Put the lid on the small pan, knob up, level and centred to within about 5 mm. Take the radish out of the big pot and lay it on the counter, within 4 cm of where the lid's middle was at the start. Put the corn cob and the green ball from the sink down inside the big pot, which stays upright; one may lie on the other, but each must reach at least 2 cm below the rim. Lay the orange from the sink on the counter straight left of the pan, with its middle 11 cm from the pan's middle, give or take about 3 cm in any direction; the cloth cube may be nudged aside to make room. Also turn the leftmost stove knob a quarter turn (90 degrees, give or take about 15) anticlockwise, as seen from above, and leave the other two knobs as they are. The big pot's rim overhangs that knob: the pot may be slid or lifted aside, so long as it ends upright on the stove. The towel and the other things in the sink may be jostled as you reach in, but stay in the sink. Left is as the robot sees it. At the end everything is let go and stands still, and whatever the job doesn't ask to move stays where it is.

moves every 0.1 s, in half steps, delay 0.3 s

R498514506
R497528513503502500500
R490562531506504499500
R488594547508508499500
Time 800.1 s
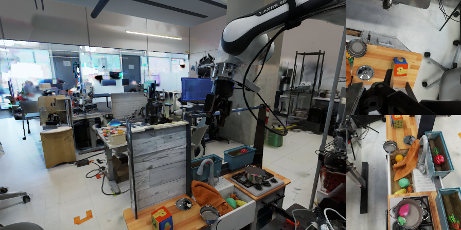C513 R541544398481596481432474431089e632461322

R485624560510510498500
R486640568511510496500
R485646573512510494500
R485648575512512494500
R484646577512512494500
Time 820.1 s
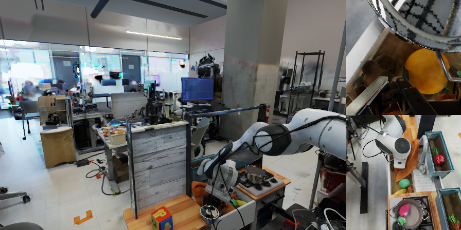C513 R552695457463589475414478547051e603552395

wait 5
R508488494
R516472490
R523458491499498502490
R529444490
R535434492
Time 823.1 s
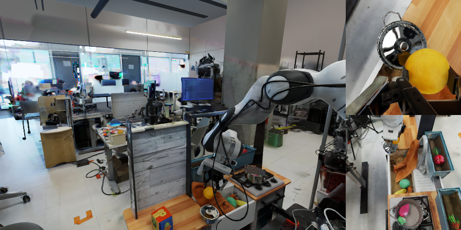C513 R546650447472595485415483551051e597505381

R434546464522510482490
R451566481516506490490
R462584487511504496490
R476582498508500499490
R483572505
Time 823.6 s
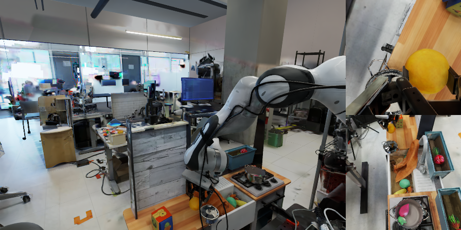C513 R528654432483598496418488556051e582505370

R485560509
R482550506
R480544502
R482542500
R487528497502500504490
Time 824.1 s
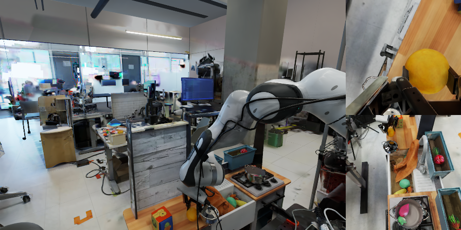C513 R527666430485599497418489556051e576514370

R494514495500500503490
R498504496
R498498496
R498498496500498503522
R498498496500498503522
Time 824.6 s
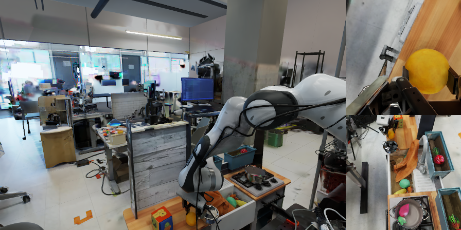C513 R526670429486599497418490556051e575517371

R498498496500498503522
R498498496500498503515
R498498496500498503506
R498498496
hold
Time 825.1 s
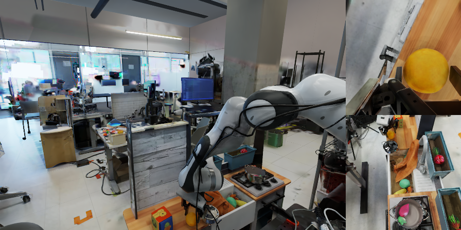C513 R526670429486599497418490556073e575517371

hold
hold
hold
hold
R503498497
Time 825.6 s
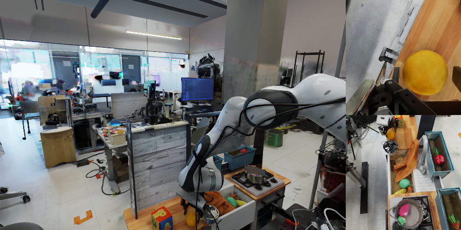C513 R526670429484599497418489556073e576517372

hold
hold
hold
hold
hold
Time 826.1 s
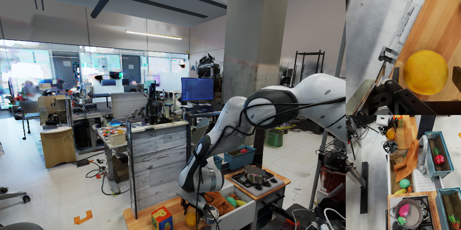C513 R526670429484599497418489556073e576517372

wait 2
R510482490500500497500
R522464479497500495500
R528428479497500495500
R531396481497502495500
R531372507498498499500
R531362528500492500500
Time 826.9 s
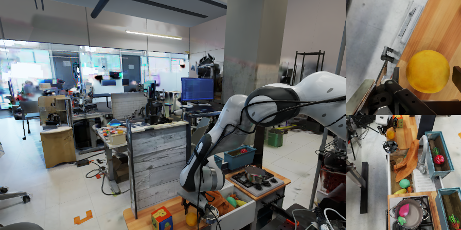C513 R528667428485599497417489555073e577513371

R558378542498478499486
R584400548498464496486
R609438556497450495488
R623464564498440493500
R626482570498434493500
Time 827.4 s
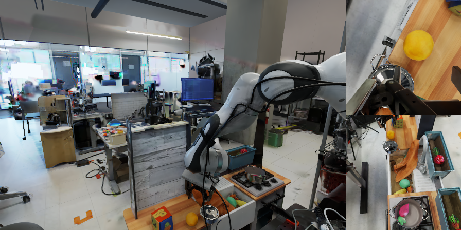C513 R534645435485599499413487547061e584499368

R621488573499432494500
R614490575501430496500
R607488577501430496500
R602486581500430497500
R599484584501430498500
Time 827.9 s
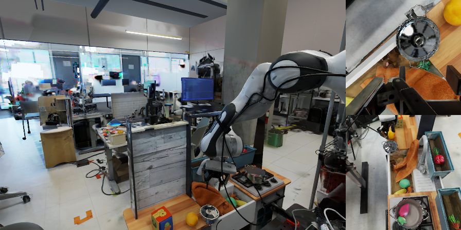C513 R559640448491600496401492508058e596494373

R601486588501430498500
R603488589503430500500
R604492590502430501500
R604496590502430501500
R605498593502430501500
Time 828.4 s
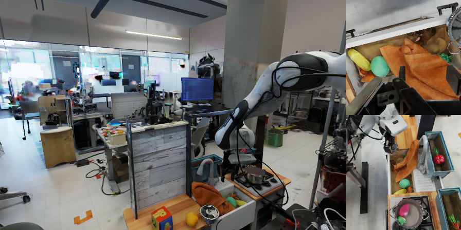C513 R582637463496600497407495463058e607494379

R605502596502432501500
R604504598503432503500
R604504600503430503500
R606506602502430504500
R606506602502432504500
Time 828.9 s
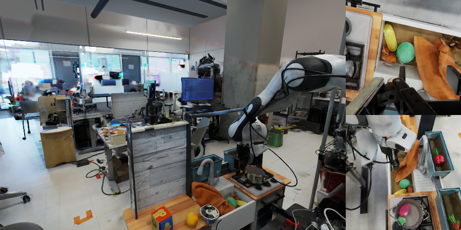C513 R604634477497600499432497426058e619496385

R603512602501442506500
R600518602501450506500
R591530600499466504500
R585538598499476504500
R563540585497486503500
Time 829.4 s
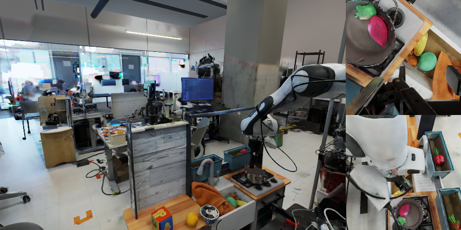C513 R626631492495600501467499405058e631504391

R546540571497492503500
R521532550
R505524535
R497518523
R495512516
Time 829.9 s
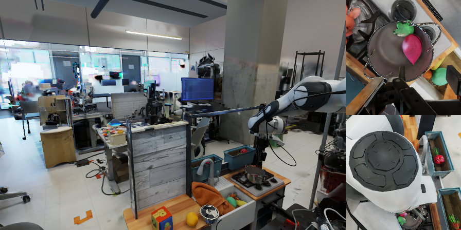C513 R640635504494600500477499403058e638515396

R496510512
R499508514
R500502516
R501496514
R501492508
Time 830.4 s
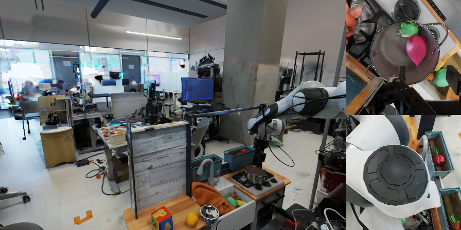C513 R639638505493600498477497403058e639520398

R500492503
R500496500
hold
R499500494
R501500496
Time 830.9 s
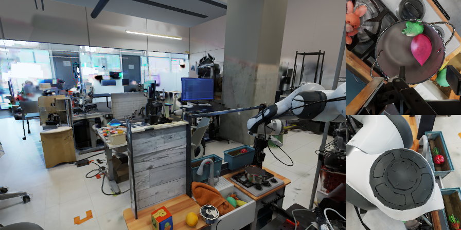C513 R639637507493600499478498403058e639523398

R501500496
R499500494
R499500494
R499500494
R501500496
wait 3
R498496499
R498496499
R504510508504500493500
R507526516506500487500
R508548522509498479500
R506570528512496473500
R500584526510496475500
R497588523511496478500
R498582524510498485500
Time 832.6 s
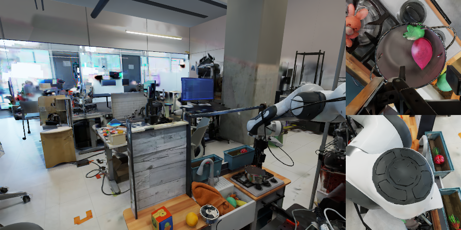C513 R641641507499600500480500402058e637524399

R500572528508500491500
R503564528507502495500
R503560531508502496500
R503554528505502497500
R502552523
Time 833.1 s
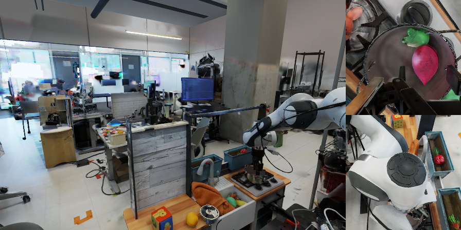C513 R639655506505600502483502401058e634533400

R504548521
R503546518503502497500
R503534515
R502524510
R502516510
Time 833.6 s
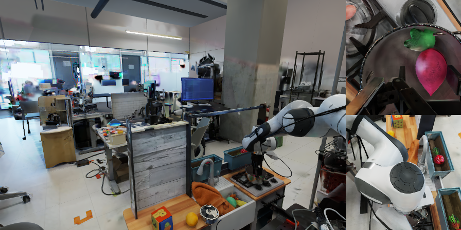C513 R639661507505600502483502401058e634538401

R502510510
R501508511503502497460
R501510511503502497460
R501510511503502497460
R501510511503502497460
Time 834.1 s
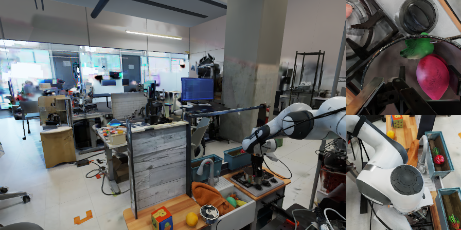C513 R639663507505600501483502401056e634540401

R503508513503502497464
R502508510503502497471
R501508508503502497471
R499506504501500498471
R499504502
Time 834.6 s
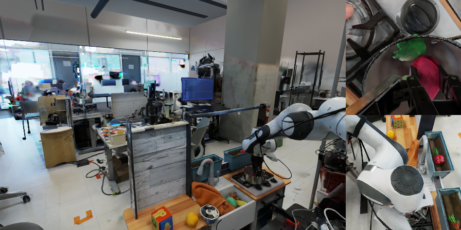C513 R640664507506600502483503402029e634541401

hold
hold
hold
hold
hold
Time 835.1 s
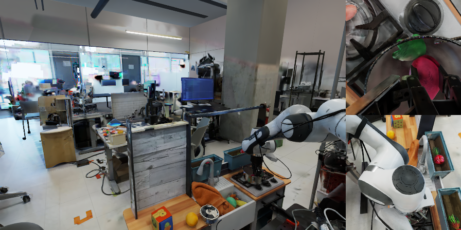C513 R640664508507600503483504402029e634541401

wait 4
R499484489497500500490
R499464479494500501490
R500442482494500501490
R500420482494500501490
R500402484494500501490
R500392482493500499490
R499376489494500501490
R500362497497502500490
R481364482496510502490
R465370461493518505490
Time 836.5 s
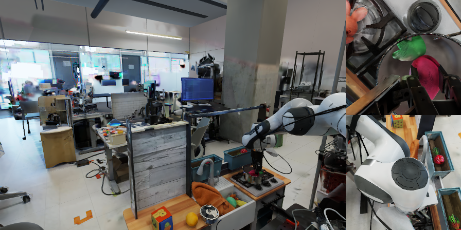C513 R640653510507600503482504402029e633534400

R428406431489534507490
R398438409486546511490
R374466395485556516490
R367480391486562517490
R368484392488566518490
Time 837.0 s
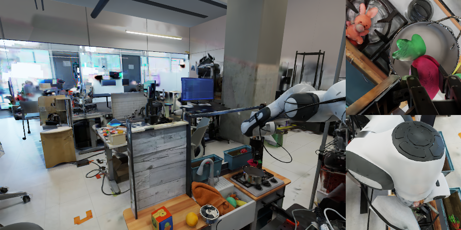C513 R632636509505600503469504405029e630521398

R372482398492566519490
R375478400495566519490
R375478400498566519490
R372476401499566520490
R369476401500566518490
